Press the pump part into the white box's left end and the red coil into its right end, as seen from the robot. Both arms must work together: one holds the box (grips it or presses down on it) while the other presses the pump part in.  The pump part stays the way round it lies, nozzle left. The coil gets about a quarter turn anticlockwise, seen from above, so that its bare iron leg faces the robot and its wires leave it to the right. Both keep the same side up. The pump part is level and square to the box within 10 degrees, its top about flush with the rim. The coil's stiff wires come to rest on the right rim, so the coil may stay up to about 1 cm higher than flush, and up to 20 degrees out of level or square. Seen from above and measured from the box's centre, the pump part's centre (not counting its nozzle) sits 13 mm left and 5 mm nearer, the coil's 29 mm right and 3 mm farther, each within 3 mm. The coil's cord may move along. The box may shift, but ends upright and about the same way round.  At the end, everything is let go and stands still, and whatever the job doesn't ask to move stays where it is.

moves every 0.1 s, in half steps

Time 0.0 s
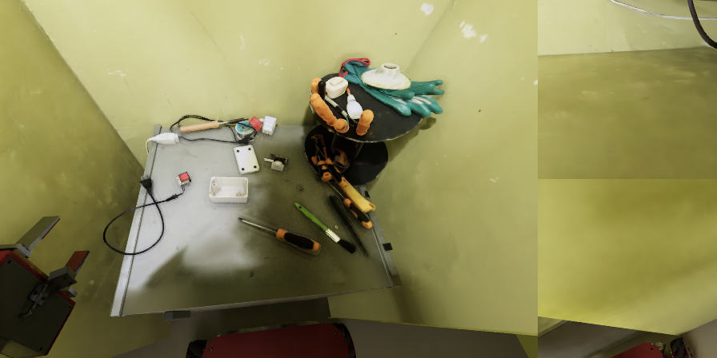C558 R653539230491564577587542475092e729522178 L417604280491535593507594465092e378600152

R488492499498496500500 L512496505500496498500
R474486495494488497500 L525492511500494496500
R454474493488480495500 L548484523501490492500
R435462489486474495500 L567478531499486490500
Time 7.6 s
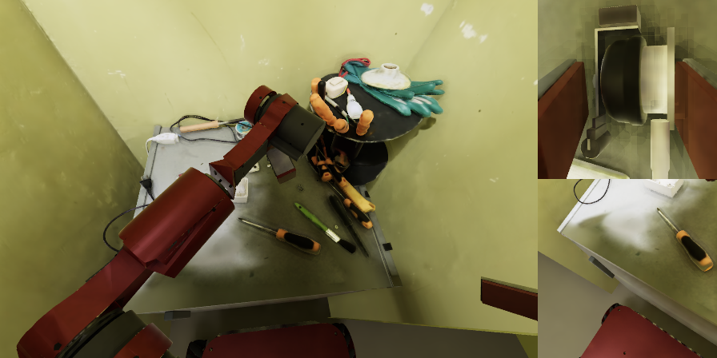C558 R543545248438567540572529563092e600429179 L516621342519592535544524414035e468562246

L502504500
L500502500500500500516
L500502500500500500516
L500502500500500500505
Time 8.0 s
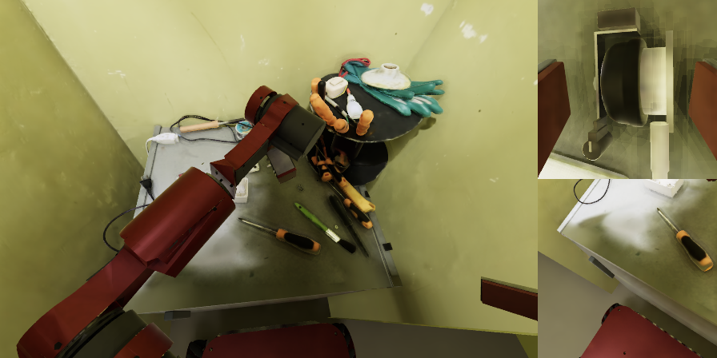C558 R543545248438567540572529563092e600429179 L516621343519592536545524414050e468561246

hold
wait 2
L500496498500502498500
L498490496498502496500
L497482494495502487500
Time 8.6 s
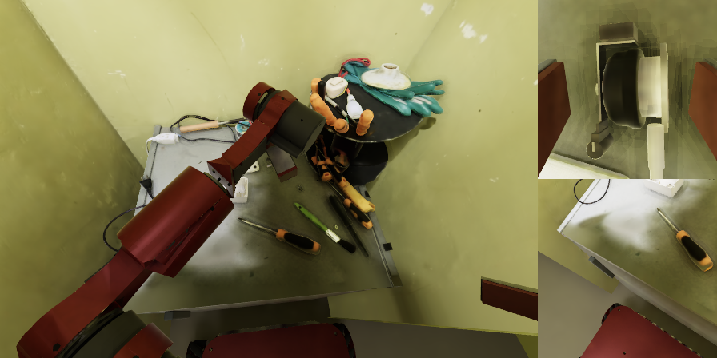C558 R543545248438567540572529563092e600429179 L516619342522591535544523413050e467562246

L497474492494502479500
L498478496489504469500
L500484500486506460500
L500488504489504467500
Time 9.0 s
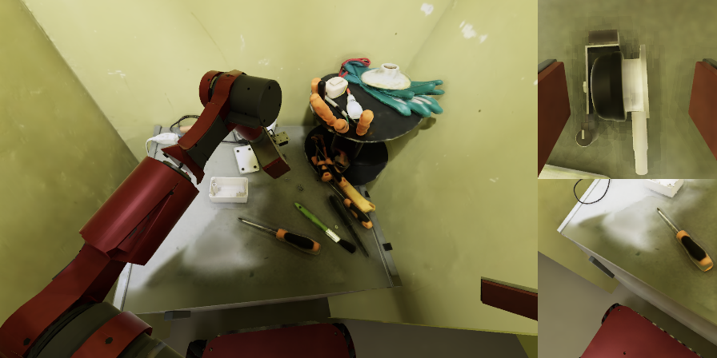C558 R543545248438567540572529563092e600429179 L516616341542587527544506410050e462563247

L501492506492502477500
L500498502497500490500
hold
hold
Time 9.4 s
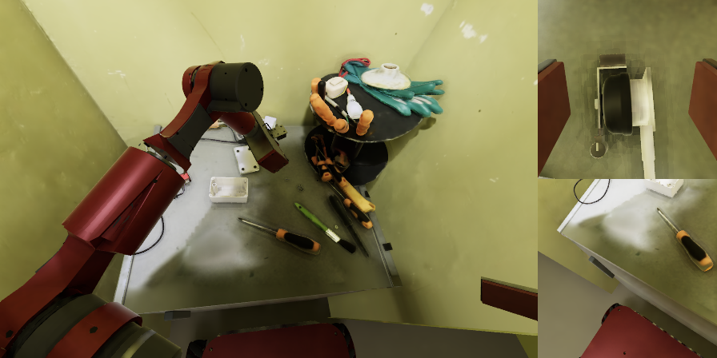C558 R543545248438567540572529563092e599429179 L517613342551582525543501410050e459561248

hold
hold
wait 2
R496514518504492496500 L500506500498498500500
R493530533509484491500 L498514502498496500500
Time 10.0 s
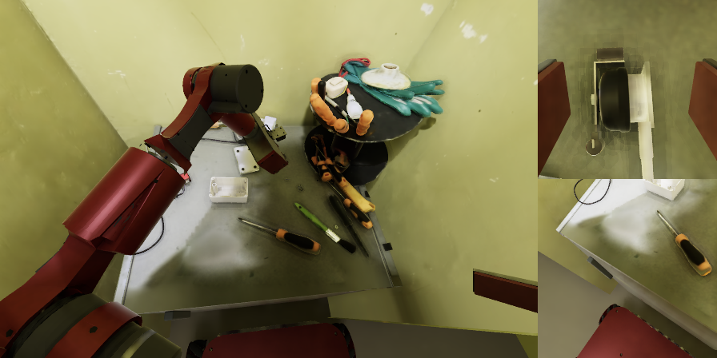C558 R543547250437567539570527566092e596430183 L517615342551583525544500410050e459561248

R488556555514472485500 L502520504500494498500
R485572571518464484500 L506524505
R486580575518462482500 L506520503
R484580575518460482500e473552630 L506510503
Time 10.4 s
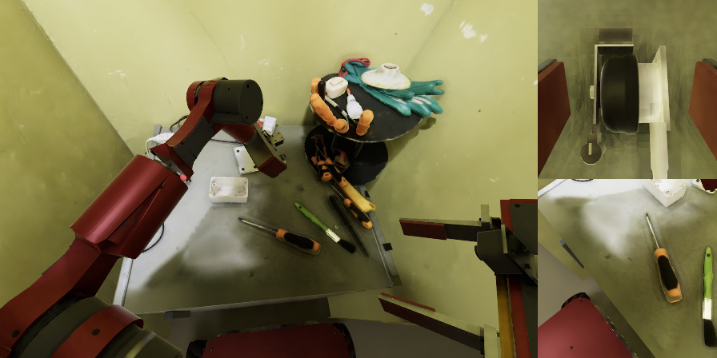C558 R540558264437570533555510583092e584438202 L516619343550583526547499412050e459562247

R484578575516460482500e489552626 L502504502500498500471
R484576575516462484500 L502500502500498500471
R486578577520462482500 L502498500500500500491
R486578577520462482500 L500498500500500500491
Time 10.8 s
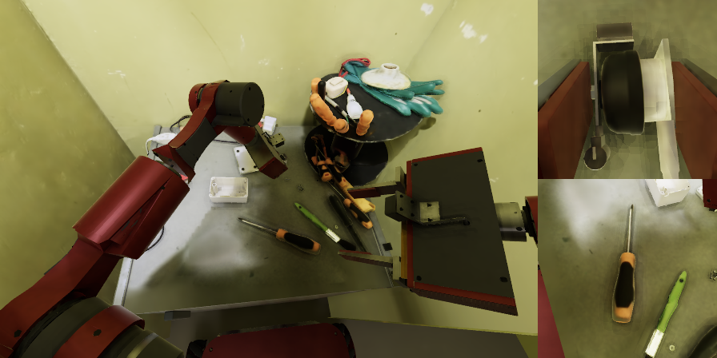C558 R536576282438575524524490596092e581452228 L517620343550583526547499412031e460562247

R484578575518460482500e499566588 L500500500500500500491
R484576573518462484500e500568578
R488560559513470487500
R492544539509478489500
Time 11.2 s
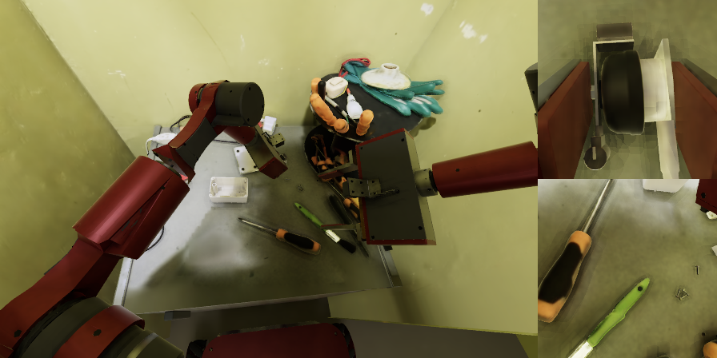C558 R534589296442579518500477597092e579464241 L517620343550583526547499412031e460562247

R496524520505488494500
R500508504
hold
hold
L498490500
